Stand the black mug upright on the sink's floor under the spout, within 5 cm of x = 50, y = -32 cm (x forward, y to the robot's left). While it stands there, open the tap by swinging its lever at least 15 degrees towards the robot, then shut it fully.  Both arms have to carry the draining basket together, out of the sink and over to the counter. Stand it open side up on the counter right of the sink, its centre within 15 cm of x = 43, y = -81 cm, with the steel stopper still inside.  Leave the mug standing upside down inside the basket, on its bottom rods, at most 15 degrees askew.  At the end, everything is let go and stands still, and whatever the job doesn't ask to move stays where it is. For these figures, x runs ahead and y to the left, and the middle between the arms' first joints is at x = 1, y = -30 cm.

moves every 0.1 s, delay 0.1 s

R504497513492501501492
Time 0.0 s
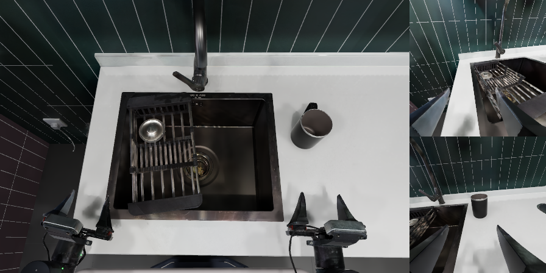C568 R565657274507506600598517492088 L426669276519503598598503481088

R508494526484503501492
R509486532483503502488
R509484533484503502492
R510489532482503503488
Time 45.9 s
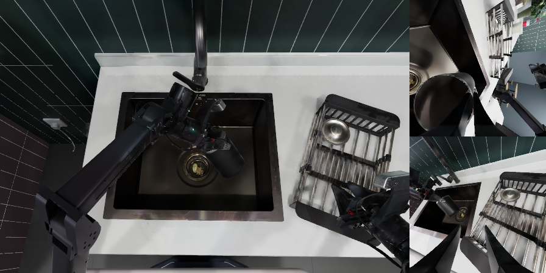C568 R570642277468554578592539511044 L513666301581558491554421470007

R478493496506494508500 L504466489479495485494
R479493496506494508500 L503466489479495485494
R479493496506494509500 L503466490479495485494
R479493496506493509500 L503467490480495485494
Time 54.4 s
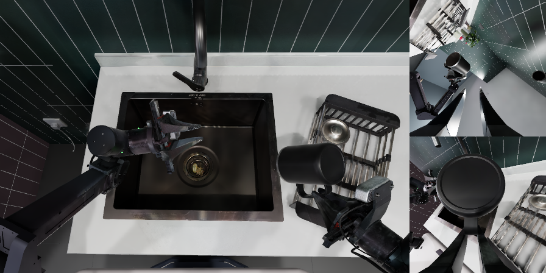C568 R557636272451547573585543529018 L496626300599487510484433572028

R528508483489501484490
R528507484489501485490
R528506484489501485490
R528506484489501486490
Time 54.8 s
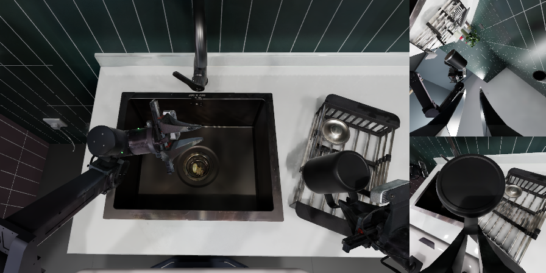C568 R570638268469567568595523520018 L496626300599487510484433572028

R526507486490500487490
R515506489493500493490
R510508492495496496490
R508509494496493498490
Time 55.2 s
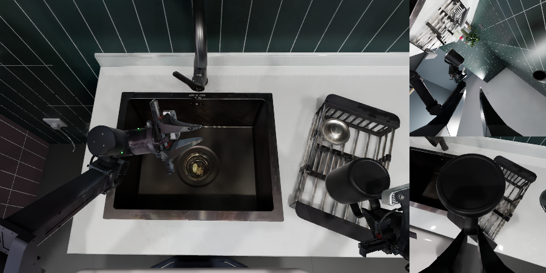C568 R581640264485578561598506517018 L496626300599487510484432572028

R508510495496492499490
R504508496497492500490
R499505497499495501490
R495506497499494503490
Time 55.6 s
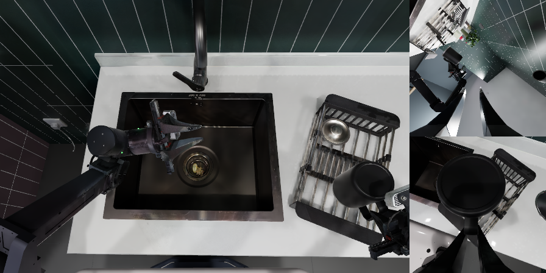C568 R587643263486581556597500525018 L496626300599487510484432572028

R495507498499493504490
R494509499499492505490
R493508499500491506490
R493508499500491507490
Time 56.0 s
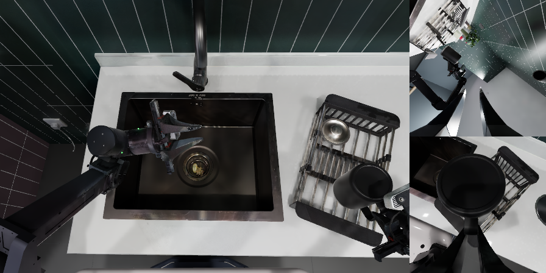C568 R589646263483582554595498532018 L496626300599487510484432572028

R491505500501493507490
R489501500501496507490
R488499500501498507490
R488499499501499508490
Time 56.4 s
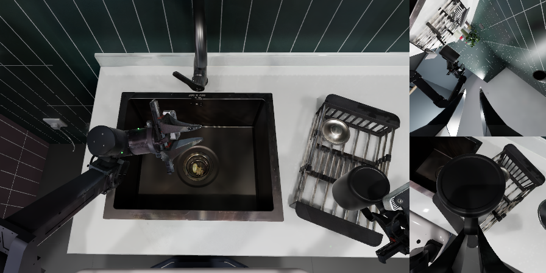C568 R590648263480583552592498539018 L496626300599487510484432572028

R488499499501499507490
R488498499501500507490
R491499500501500506490
R494500500501500504490
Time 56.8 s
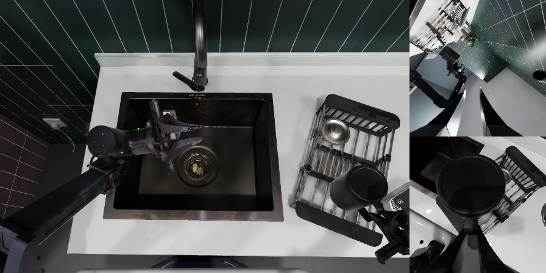C568 R588648263477582552592501539018 L496626300599487510484432572028

R497500500
R499500499
hold
hold
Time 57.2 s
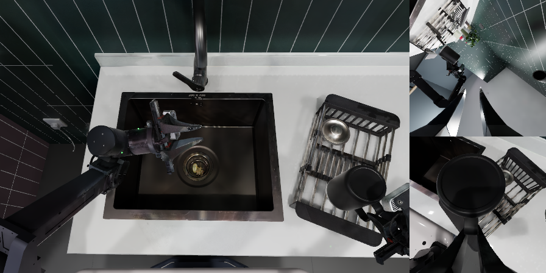C568 R587648263475581553592503539018 L496626300599487510484432572028

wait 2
R503508502500491500490
R506516503500483500490
R508522504500478499490
R508521504501477498490
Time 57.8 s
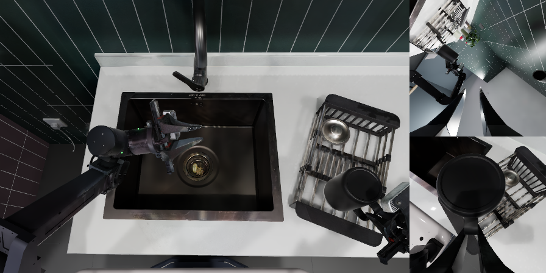C568 R588652263467581549586505551018 L496626300599487510484432572028

R505523502501481498490
R502524500500486499490
R501523499499490499490
R502515498499494498490
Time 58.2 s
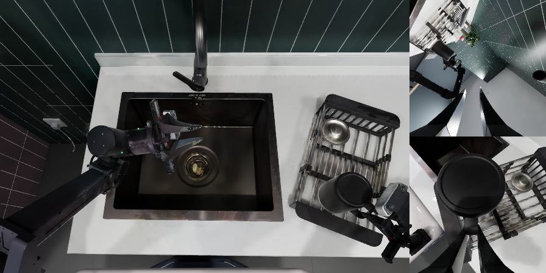C568 R590660264457580542574504567018 L496626300599487510484432572028

R501512497499495498490
R501513497498496499490
R501514497498496499490
R501512497498497499490
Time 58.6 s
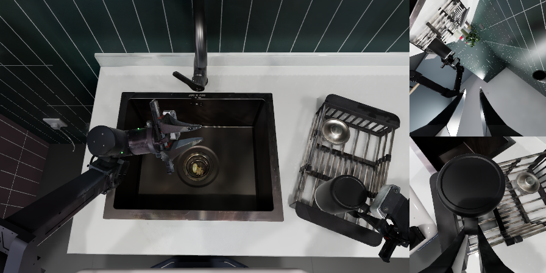C568 R590665265456580541570502571018 L496626300599487510484432572028

R500511497497497499490
R500511497497497499490
R500509496497497499490
R500507496498498499490
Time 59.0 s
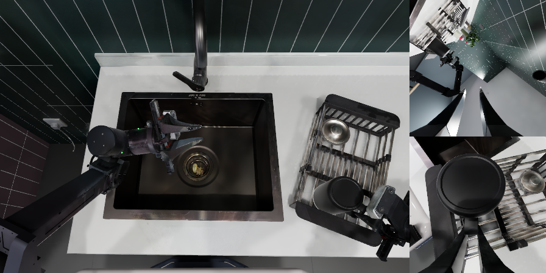C568 R590668265455580540568502573018 L496626300599487510484432572028

R500507496498498500490
R500506496497498500516
R500504496497499500516
R500503496497499499513
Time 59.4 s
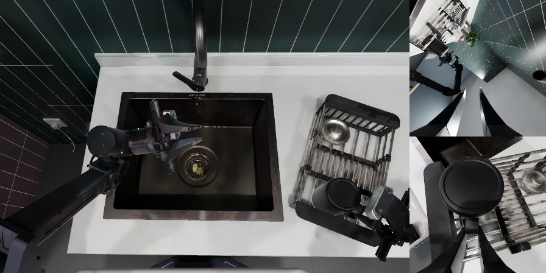C568 R590669265454580539567502574026 L496626300599487510484432572028

R501504495497499499500
R501504495497499499500
R501504495497499499500
R501504495496499499500
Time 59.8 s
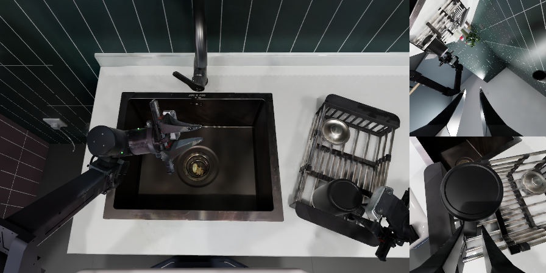C568 R590669265454579539567502575033 L496626300599487510484432572028

R501503496497500499500
R500502498
R500501498
R500501498
R500501498
R500501498
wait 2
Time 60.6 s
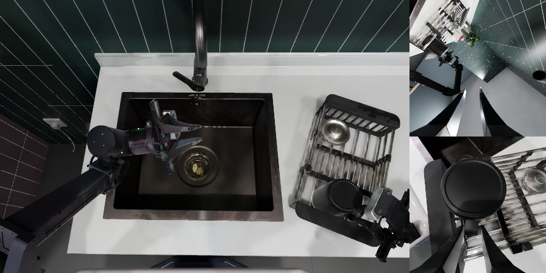C568 R591670264454581538566502575033 L496626300599487510484432572028

R506491495
R512480490
R511473492501508501500
R507472497502514502500
R504473500502518502500
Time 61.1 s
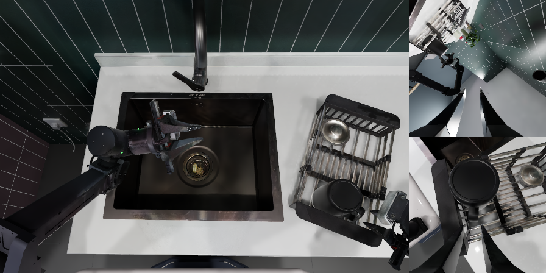C568 R595664260458582538570504571033 L496626300599487510484432572028

R503475503503519502500
R502475504504520502500
R503475505504520502500
R504475505504520502500
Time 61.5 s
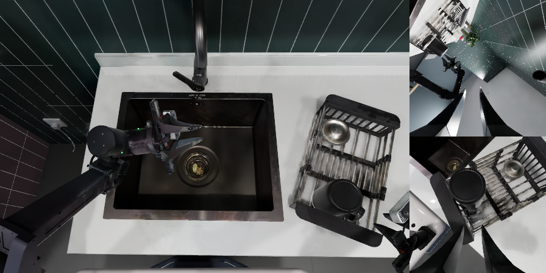C568 R596656259468583546585503553033 L496626300599487510484432572028

R504476505504520502500
R503483506505513502500
R501490506505506502500
R501494507504501501500
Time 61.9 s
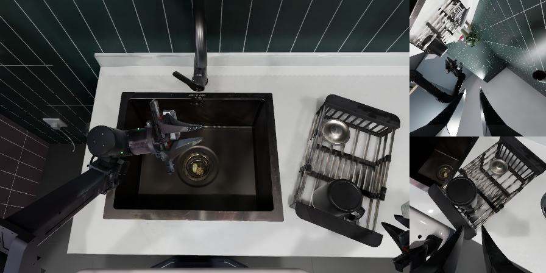C568 R597650259477583551593504536033 L496626300599487510484432572028

R501494507505500501500
R501494506505500501500
R500495506505500501500
R500496505503500500500
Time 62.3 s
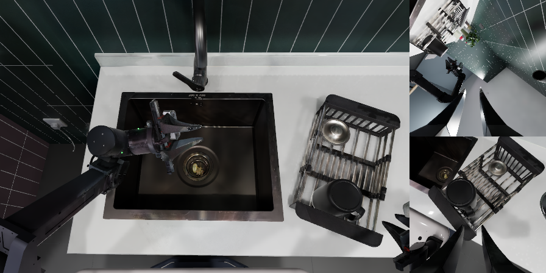C568 R597650259477582553594504535033 L496626300599487510484432572028

R501497503
R501498502
hold
hold
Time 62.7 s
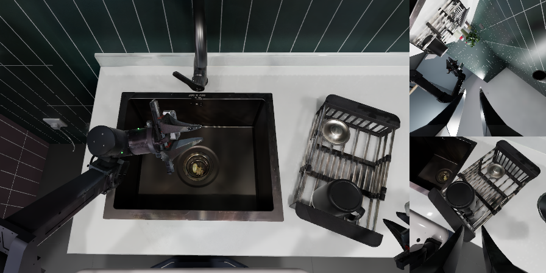C568 R597649260477581554594503535033 L496626300599487510484432572028

hold
hold
hold
hold
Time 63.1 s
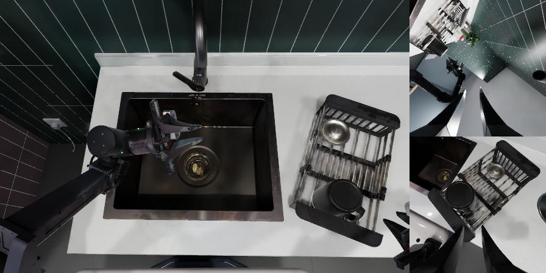C568 R597649260477581554594503535033 L496626300599487510484432572028

hold
hold
hold
hold
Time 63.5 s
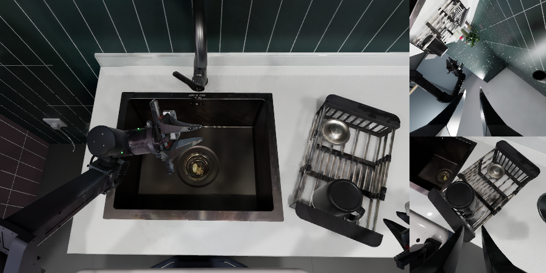C568 R597649260477581554594503535033 L496626300599487510484432572028

hold
hold
hold
hold
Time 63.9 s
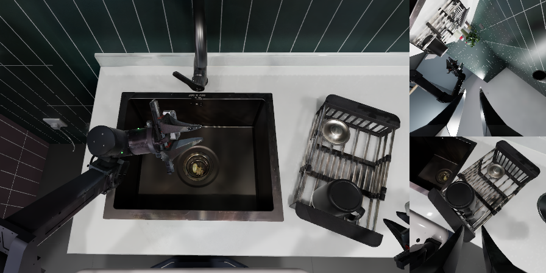C568 R597649260477581554594503535033 L496626300599487510484432572028

done
